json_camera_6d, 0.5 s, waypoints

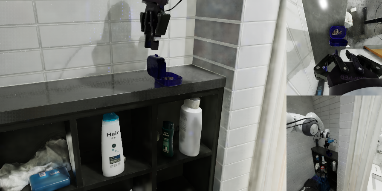R 25 -149 750, -7 95 30, 43 30 -85, 39. Camera 545, -1 -93 -36
{"arm": {"position": [0.025, -0.149, 0.750], "rotation": [0.901, -0.068, 0.428, 0.427, 0.304, -0.852], "gripper": 0.039}}

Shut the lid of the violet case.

{"arm": {"position": [0.025, -0.111, 0.779], "rotation": [0.924, -0.088, 0.373, 0.381, 0.321, -0.867], "gripper": 0.032}}
